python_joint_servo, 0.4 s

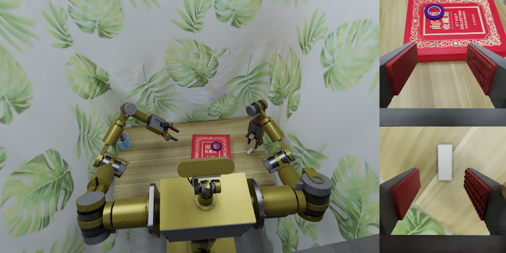R joints 150 -85 55 57 38 -117 80, 480 -395 72, -17 -2 -99, 77 61 -15, 49. L joints -138 -82 125 -75 -75 88 59, 512 105 210, -13 -73 -67, -98 18 0, 54. Camera -193 46 1306, 57 -2 -82, -7 -100 -3
right.servo_j([2.620, -1.485, 0.957, 0.997, 0.659, -2.040, 1.401])
right.gripper.move(0.049)
left.servo_j([-2.402, -1.434, 2.190, -1.308, -1.312, 1.530, 1.033])
left.gripper.move(0.054)

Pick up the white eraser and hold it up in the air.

right.servo_j([2.596, -1.486, 0.947, 0.986, 0.648, -2.006, 1.398])
left.gripper.move(0.055)
